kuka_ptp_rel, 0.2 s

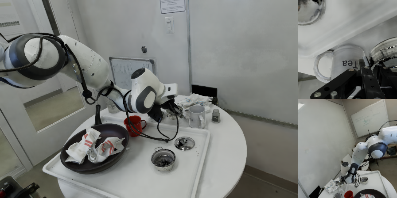R joints 6 72 -19 -72 10 173 22, 830 -139 76, 50 -24 -83, 45 89 1, 11. Camera 139 -517 585, 69 57 -45, 57 -81 -14

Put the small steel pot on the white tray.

PTP_REL {A1 -2.54, A2 -6.20, A3 4.04, A4 -13.00, A5 -1.55, A6 8.41, A7 -5.27}
GRIP(0.0)
